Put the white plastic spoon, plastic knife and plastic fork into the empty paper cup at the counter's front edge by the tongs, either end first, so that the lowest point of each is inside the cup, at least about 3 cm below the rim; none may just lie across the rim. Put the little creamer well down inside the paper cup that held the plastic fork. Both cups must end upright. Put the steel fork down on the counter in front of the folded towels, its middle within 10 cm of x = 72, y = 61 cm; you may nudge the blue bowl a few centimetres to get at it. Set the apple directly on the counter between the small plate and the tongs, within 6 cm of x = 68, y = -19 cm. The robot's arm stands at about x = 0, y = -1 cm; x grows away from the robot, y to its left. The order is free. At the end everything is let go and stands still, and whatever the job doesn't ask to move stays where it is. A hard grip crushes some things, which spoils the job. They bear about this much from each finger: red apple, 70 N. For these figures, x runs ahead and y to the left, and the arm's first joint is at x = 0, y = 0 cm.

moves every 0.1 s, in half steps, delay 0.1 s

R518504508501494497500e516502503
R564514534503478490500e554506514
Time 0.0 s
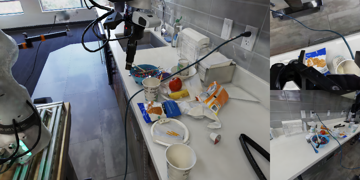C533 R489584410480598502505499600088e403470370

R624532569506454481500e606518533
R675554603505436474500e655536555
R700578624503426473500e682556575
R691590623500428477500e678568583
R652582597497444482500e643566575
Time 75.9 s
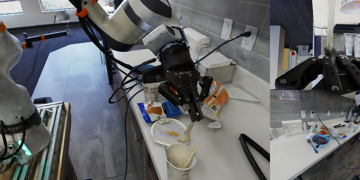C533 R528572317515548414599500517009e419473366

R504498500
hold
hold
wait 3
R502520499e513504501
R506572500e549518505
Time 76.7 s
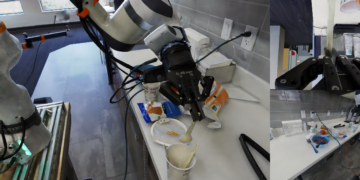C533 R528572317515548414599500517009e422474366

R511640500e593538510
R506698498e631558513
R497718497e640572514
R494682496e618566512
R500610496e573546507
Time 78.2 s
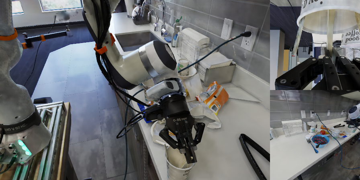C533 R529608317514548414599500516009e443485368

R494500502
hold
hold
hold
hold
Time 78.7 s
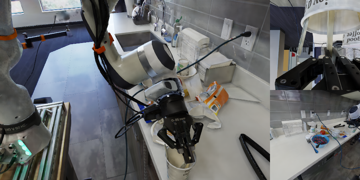C533 R528608317514548414599500517009e442484368

R503500501500500500520
R503500501500500500520
R503500501500500500519
R503500501500500500509
hold
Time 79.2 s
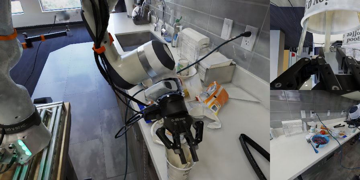C533 R528608317514548414599500517029e442484368

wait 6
R500484511
R499470520
R494440536500500500514
R486414548501502502514
R473398553500502504511
R464388552498502507500
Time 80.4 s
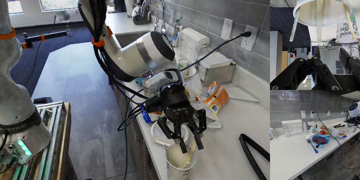C533 R531599324517549415598497518042e437481369

R462406540496504508500
R461426527497504510500
R464458511497504510500
R467482502497504510500
R471496496497504510500
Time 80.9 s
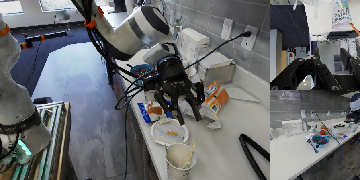C533 R529586330518548415598496519042e427476369

R473502497498504511500
R475500496499504509500
R478498498499504509500
R482498498498504507500
R487496500
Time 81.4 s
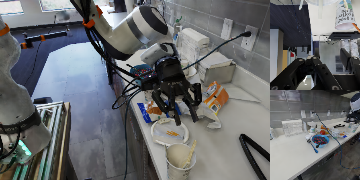C533 R526586329516549414598499517042e426476369

R494498500
hold
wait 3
R508502516500496500500e503502503
R529512566500482500500e507504514
R555524642503462501500e516510532
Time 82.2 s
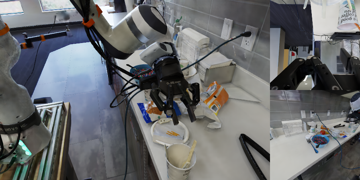C533 R526586331516549414598501518042e426476371

R575542730504440500500e525518555
R564540689503450501500e526518546
R563556743503436501500e534526562
R551572808504420500500e536534580
R543562747504436500500e534530568
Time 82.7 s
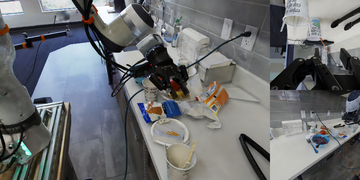C533 R534592374545552427585502553042e426477379

R507574809505426502500e528538588
R507558713506448500500e526530565
R468574785508432504500e516538584
R479560706507450502500e516532565
R423578781508432505500e503540587
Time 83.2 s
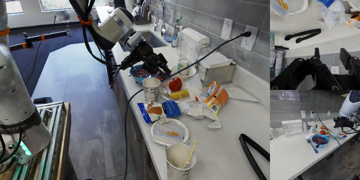C533 R526602429570555454553504585042e426481393

R444562705508450504500e506532566
R384578761508434505500e491540584
R418562687508452504500e496532563
R363576726509440507500e483540579
R317586741511432511500e470544586
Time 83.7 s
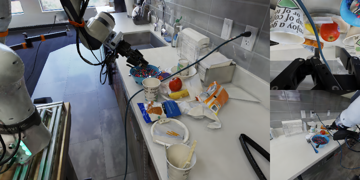C533 R506610465579559480521504598042e422485403

R356570686510446509500e478538568
R344570670508450510500e472538568
R360566640508456510500e477536558
R390556612507464508500e484532549
R436544573507478506500e494528536
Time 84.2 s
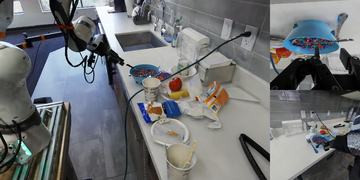C533 R473619496577563508487503599042e416488412

R477534543506488504500
R502528527506494504500
R510526520506496504500
R509526518507498506500
R507526519507498506500
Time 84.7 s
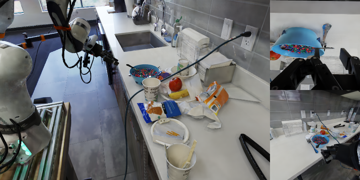C533 R469620499577563511483503598042e414490415

R507524514506498504500
R506518511
R502510506
R499502503
R496496501
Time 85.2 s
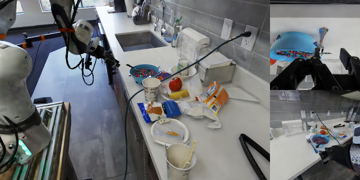C533 R471624501575565513482501598042e416491416

R498494501
R497494499
R497494499
R497496497
R497496497
R497496497
R497496497
R497496497
R499496496
R499496496
R499496496
R499498496
R498498494
R500498494
R500498496
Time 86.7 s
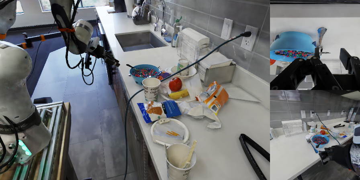C533 R470623501575565514482500598042e416491416

hold
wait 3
R513516501
R525532504
R543556505
R555578509
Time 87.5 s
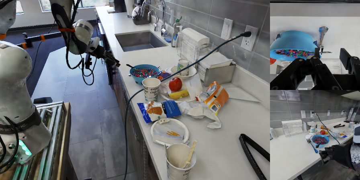C533 R472624500576564514482501598042e417493417

R556584518
R559592525
R563594532
R559584533
R554574531
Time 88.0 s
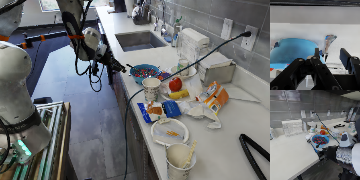C533 R482636500577563513482502598042e421500422

R543560529
R534548528
R526540524
R521534522
R516530520
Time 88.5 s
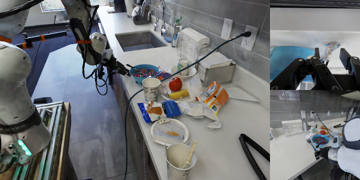C533 R487641502577563512482502598042e424505426

R513526517
R510524515
R509524514
R509524514
R509524514
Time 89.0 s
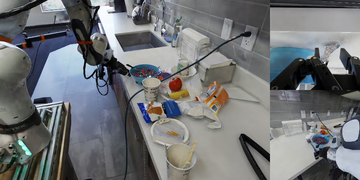C533 R487642503576564513482501598042e425507426

R509520512503498503460
R507516508503500501460
R503508503501500502462
R499508498499500503472
R496508495499500503474
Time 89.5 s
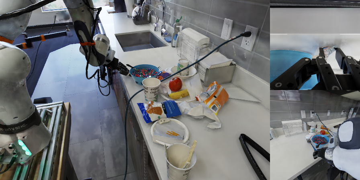C533 R489643505576564514482500598027e426508427

R494508496499500503474
R494508496499500503474
R494508496
R494508496
R494508496
R494508496
R482500504
R471492515
R465490543
R462488570
R466486581496498500490
R479476581495492498490
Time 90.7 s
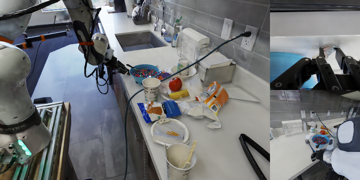C533 R484643512574565516481497598027e426510428

R492468569494490496490
R500464558494488496490
R502462546494490496490
R500466539495490498490
R498472529495492498490
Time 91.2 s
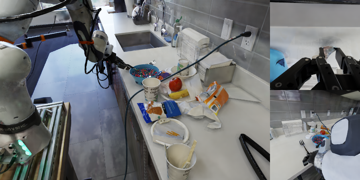C533 R484640523574564521474497597027e425513430

R497470531493490498490
R500464539493486498490
R499468530495490498490
R499474520495494498490
R499480509495496498490
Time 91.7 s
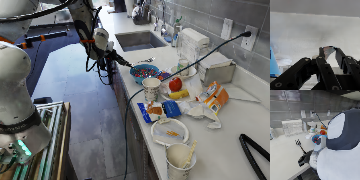C533 R484636528572564525469498595027e425513430

R498484505495498498490
R497484503
R497484503
R499486503
R499488498
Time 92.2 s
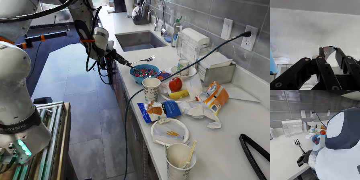C533 R484636529572564525468499595027e425513430

R500490496
R500492494
R500492494
R502492493
R500494494
